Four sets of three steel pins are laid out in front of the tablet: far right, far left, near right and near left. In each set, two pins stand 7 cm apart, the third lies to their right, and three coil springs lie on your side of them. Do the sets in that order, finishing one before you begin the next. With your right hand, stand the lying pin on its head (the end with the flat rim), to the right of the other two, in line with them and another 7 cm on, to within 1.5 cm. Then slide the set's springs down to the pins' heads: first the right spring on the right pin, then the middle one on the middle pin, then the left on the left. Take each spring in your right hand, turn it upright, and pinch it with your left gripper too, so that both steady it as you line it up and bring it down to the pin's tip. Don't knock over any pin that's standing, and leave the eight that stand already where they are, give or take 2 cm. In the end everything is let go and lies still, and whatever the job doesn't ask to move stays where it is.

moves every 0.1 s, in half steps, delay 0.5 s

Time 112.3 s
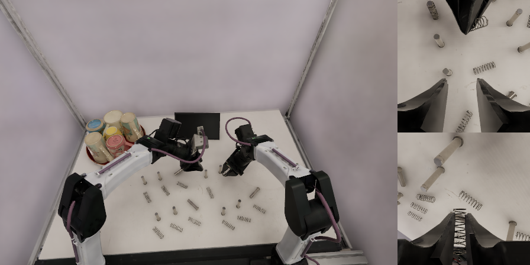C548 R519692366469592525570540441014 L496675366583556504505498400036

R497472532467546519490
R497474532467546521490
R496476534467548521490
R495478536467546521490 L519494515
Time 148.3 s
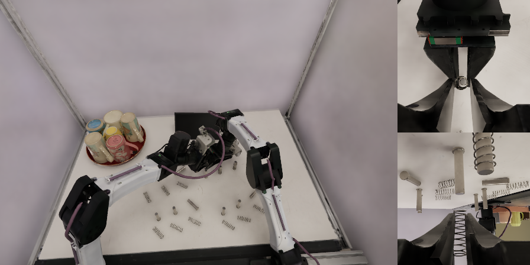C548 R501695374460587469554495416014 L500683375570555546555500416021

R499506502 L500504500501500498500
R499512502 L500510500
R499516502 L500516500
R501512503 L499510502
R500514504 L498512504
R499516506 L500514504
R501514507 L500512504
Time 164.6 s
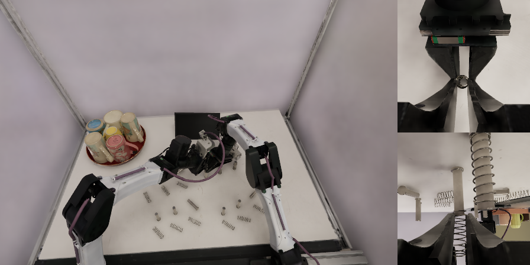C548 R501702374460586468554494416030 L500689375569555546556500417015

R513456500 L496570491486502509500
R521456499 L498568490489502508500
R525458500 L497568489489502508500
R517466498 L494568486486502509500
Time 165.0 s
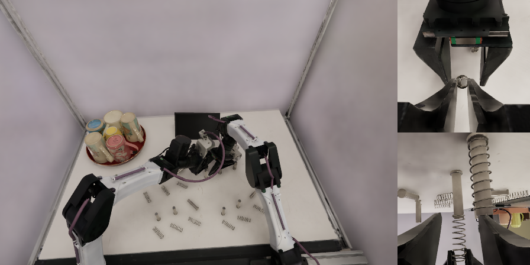C548 R502702374460586467554493416046 L500688376569555547556500417015

R506470497 L491570486486502509500
R496472495 L489570483486502511500
R491474495504498505500 L488570480483502511500
R490474497 L490564479483502511500
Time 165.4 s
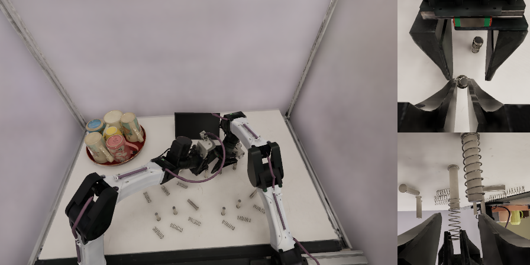C548 R505699375460585467553492416046 L500691376569555547556500417015

R490474497 L490562481486502511500
R490474497 L490558481486502511500
R492476498 L490558481486502511500
R492476498 L489556483486502511522
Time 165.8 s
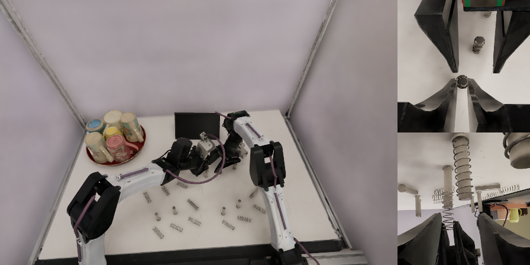C548 R508698375459585466553491416046 L500693377569555547556500417015

R495478502 L489554483486502511522
R495482502 L490548484486502511517
R497490501 L491534482486502509500
L492506485490502506500
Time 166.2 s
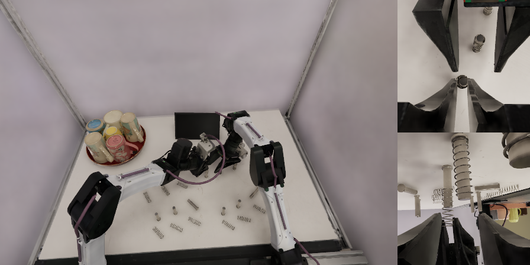C548 R508698374459585465553491416046 L500693376569555547556500417015

R498504499 L492486485491502504500
R498506499 L489468483494502503500
R498506499 L485446481495502502500
R497494501509488500534 L479424480
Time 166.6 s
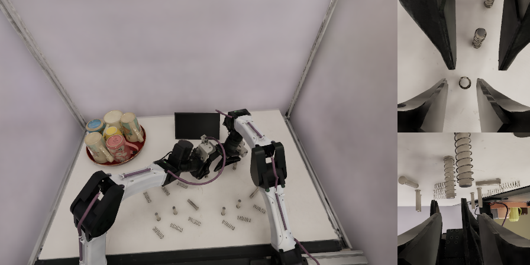C548 R507695375458585467553494415046 L500697376568558545556499417037

R496484503519478499534 L474404477
R489482503530466500525 L457396482
R487488502535460498500 L442404486
R491498500534460495500 L423424487
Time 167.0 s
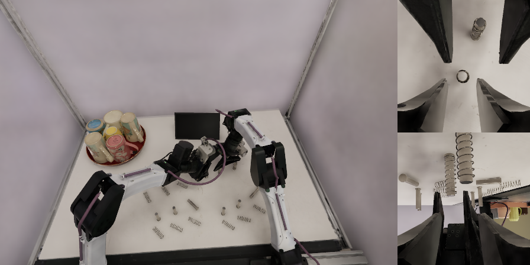C548 R507695375458585468553494416046 L498699374566561543556498417037

R493498505535464493500 L411444485498506499500
R496498516537468494500 L413462477496508500500
R495498522539470495500 L412472474494510499500
R493500526539470495500 L414470475494512499500
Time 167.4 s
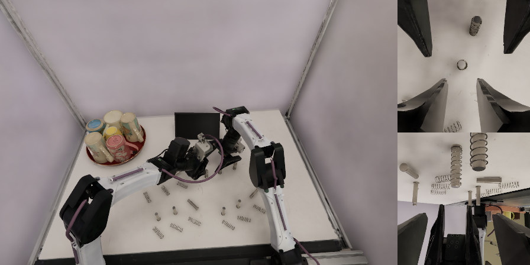C548 R505692375458586470559501419080 L496692372566561543556498417037

R491502527538470497500 L415468476495512497500
R490502528539470498500 L414468475496512498500
R487500529540470496500 L413468473496512498500
R488500532540472496500 L418472471495514497500
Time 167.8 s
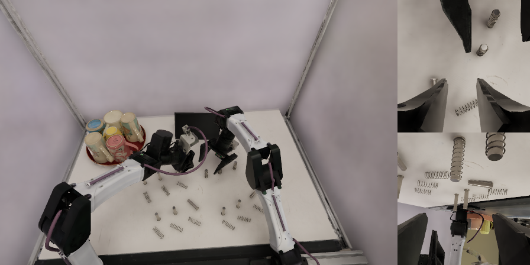C548 R502691372463589472573509432080 L484682375566559547558500419037

R486500531540472496500 L416474470495514497500
R485502533540470496500 L416476470495514497500
R487504534540472496500 L421476470496514495500
R484504535540470496500 L421472470496516495500
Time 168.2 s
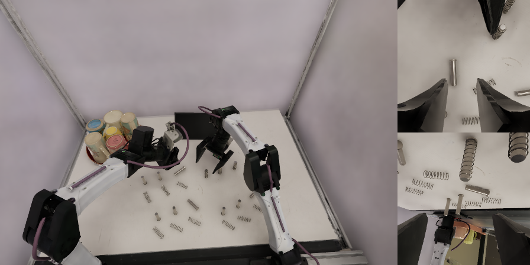C548 R499691373467592479582518446080 L468677376566558548558500419037

R484504535540470496500 L423468471497516494500
R484506535539472495500 L431464473497516494500
R479506536541468494500 L437454478500516491500
R476506537546466494500 L440452480502516492500
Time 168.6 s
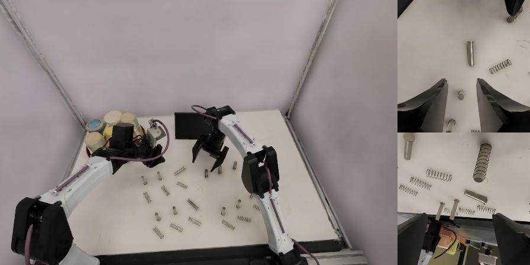C548 R497690373469594486588523459080 L455674377566558548558501419037

R471506539550462495500 L465462477500516491500
R465504541553460494500 L489474474496514491500
R463500546556460496500 L512484472493514492500
R460500551557460494500 L519484476493512492500
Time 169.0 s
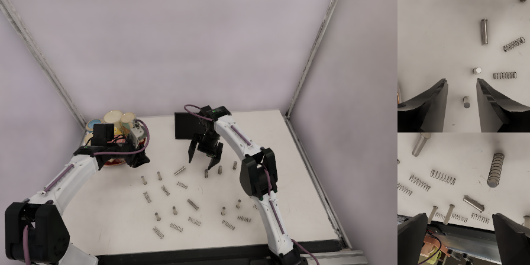C548 R493689375469595495593529478080 L438674377566558547558500418037

R460502551557462494500 L517484480495510493500
R458500555559462495500 L517482484496510491500
R457504552559464495500 L515484485495508493500
R454502553561464496500 L511490488497506494500
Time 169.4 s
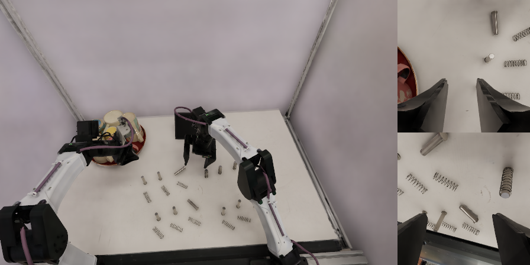C548 R488689375470595503595530498080 L429670378567557548557502418037

R449504555563466497500 L506498492
R445506557564466497500 L503504495
R447520558562470498500 L501504498
R453526556557474498500 L500504500
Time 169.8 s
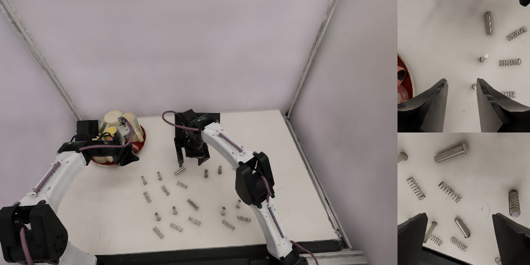C548 R482690376470594515594526524080 L430669376569556545555501416037

R460524556551482502500 L500504500
R471520555541490503500 L499504502
R479510554536496505500 L500504500
R482504552530500507500 L499504502
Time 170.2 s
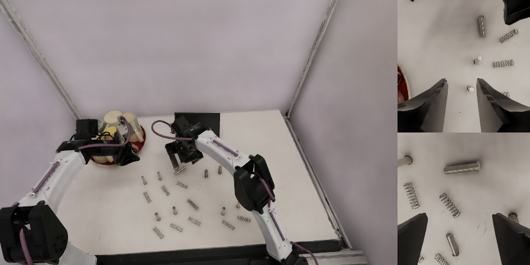C548 R475693376468590528586516549080 L432667375572555543552498415037

R486504545526502507500 L499504502
R488506541524504506500 L499504502
R490508537522504505500 L497504501
R490510536521504504500 L497504501
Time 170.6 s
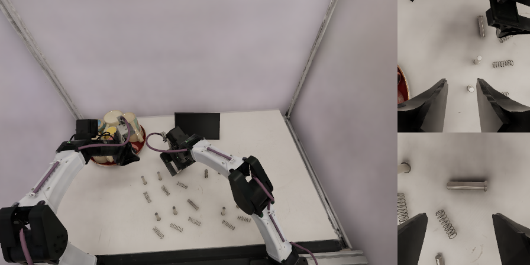C548 R470700377466587535579507561080 L432667375572555543552498415037

R489510535521504504500 L497504501
R490506533518504505500 L497504501
R492504532516506504500 L498504499
R495500531516506504500
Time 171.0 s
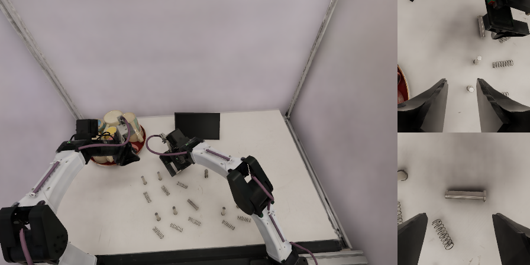C548 R469703379464585538578504563080 L432667375572555543552498415037

R496500529514506503500
R496502529514506503500
R496500529514506503500
R495500527514506503500
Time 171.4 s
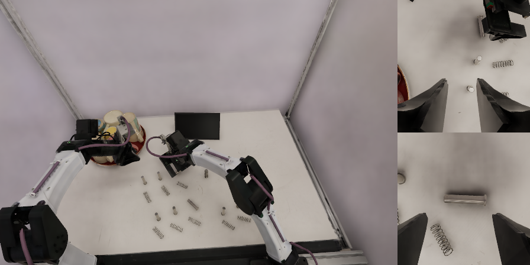C548 R469704380463584540577504563080 L432667375572555543552498415037

R495498522512504504500
R493498517508502502500
R494496511
R495498504
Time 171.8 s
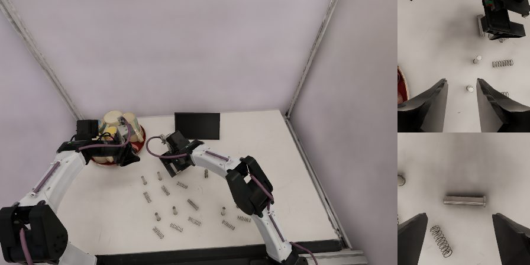C548 R469704380463584541577503563080 L432668375572555542552498415037

hold
hold
hold
hold
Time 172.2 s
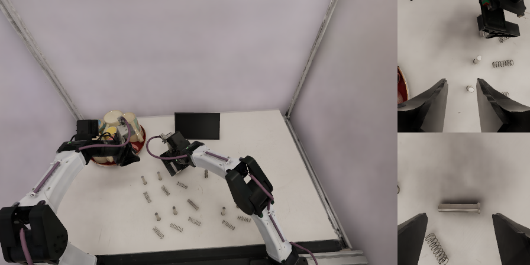C548 R469704383464581546579500562080 L432668375572555542552498415037

R498514499 L489498492
R496526498 L475496483
R497538496 L464496474
R497552494 L458492467
R500562491496502498500 L473490470
R503564490 L493492474499508497500
R502558492 L507494479497508496500
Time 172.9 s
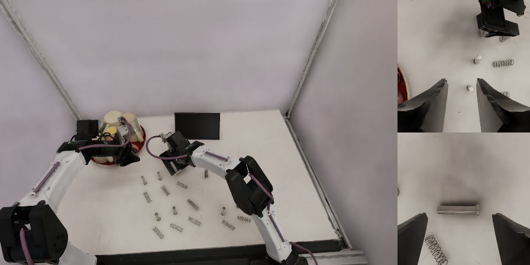C548 R468704384463580547579500562080 L432668375572555543552498415037

R504550493495502497500 L509494482498508495500
R505542494495502497493 L509492487500508496500
R505540494495502497493 L509492487500508496500
R506538492493502496491 L508492489500506496500
